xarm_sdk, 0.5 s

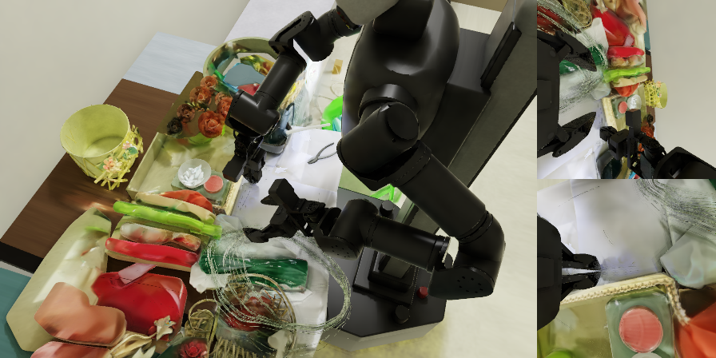R 341 35 15, 0 0 -100, 99 -11 0, 2. L 263 233 173, 80 -11 -59, -15 -99 -1, 92. Camera 14 756 1264, 19 -50 -84, -94 -35 0
right.set_servo_cartesian([340.7, 35.0, 15.3, 179.9, 0.0, 83.6])
right.set_gripper_position(20)
left.set_servo_cartesian([262.7, 233.0, 173.0, -178.9, -53.6, -9.5])
left.set_gripper_position(850)

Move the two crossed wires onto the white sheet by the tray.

right.set_servo_cartesian([339.1, 34.8, 14.9, 179.9, 0.1, 83.9])
right.set_gripper_position(204)
